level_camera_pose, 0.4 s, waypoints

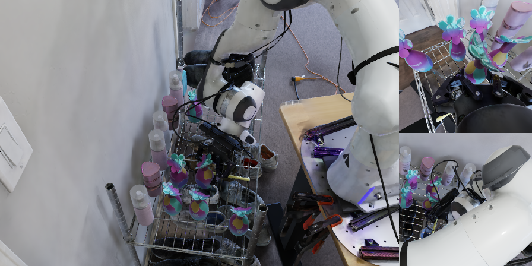R 12 1022 654, -46 71 -54, -75 2 67, 63. Camera 856, 0 77 64, 100 1 0
R503755414454571446425502567063

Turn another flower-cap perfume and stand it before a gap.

R502759414454571447424500565030
